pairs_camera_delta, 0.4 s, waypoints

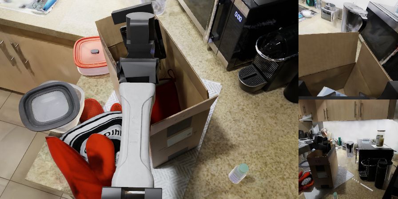R 0 -141 739, 5 -52 85, 97 -18 -17, 45. Camera 798, 0 -54 -84

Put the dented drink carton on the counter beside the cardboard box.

position x=+4 y=+16 z=+19 rotation rx=-2.1 ry=-0.3 rz=-0.4 grip=+1
